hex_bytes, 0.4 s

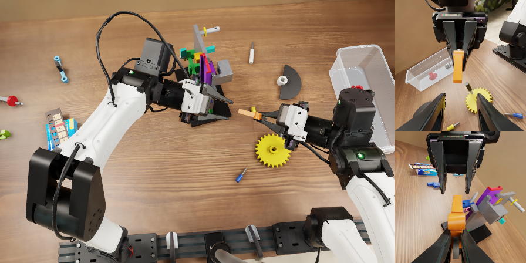R 133 645 290, -89 25 38, 27 -38 88, 9. L 56 638 307, 96 23 -18, -26 38 -89, 33. Camera 891, -1 93 37, 100 1 0

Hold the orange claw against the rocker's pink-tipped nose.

7FF7FB7F7800800800FFF7FA7F9801800800800A43
